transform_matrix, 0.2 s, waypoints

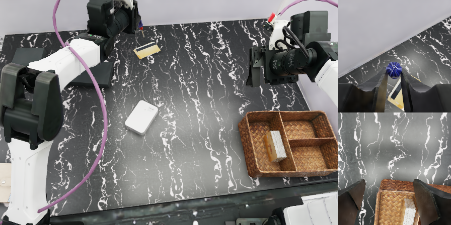R 391 -284 175, 56 10 -82, 17 -99 0, 72. L 644 86 168, 88 -44 -18, -44 -90 1, 19. Camera 3 18 708, 46 -6 -89, -2 -100 6
right matrix: 0.809 0.170 0.562 0.391 0.138 -0.985 0.100 -0.284 0.571 -0.003 -0.821 0.175; gripper: 0.072
left matrix: 0.163 -0.440 0.883 0.644 -0.065 -0.898 -0.435 0.086 0.984 0.013 -0.176 0.168; gripper: 0.019

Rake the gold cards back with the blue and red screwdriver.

right matrix: 0.809 0.170 0.563 0.391 0.137 -0.985 0.100 -0.284 0.572 -0.004 -0.820 0.176; gripper: 0.073
left matrix: 0.312 -0.433 0.846 0.663 -0.151 -0.901 -0.406 0.081 0.938 -0.001 -0.346 0.148; gripper: 0.000
